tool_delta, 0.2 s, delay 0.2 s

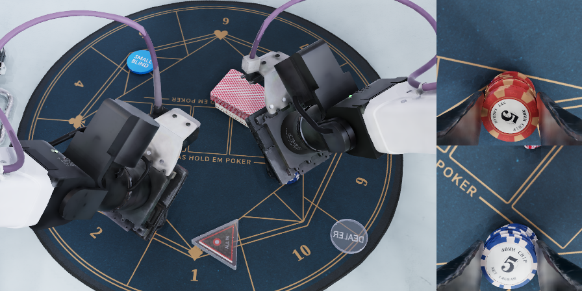R 92 702 447, -33 83 45, 82 1 57, 39. L -96 703 369, 34 82 46, 79 1 -61, 39. Camera 731, 0 83 56, 100 0 0

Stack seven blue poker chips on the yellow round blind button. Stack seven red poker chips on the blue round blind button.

R554507447499514501461 L562472479503513495461
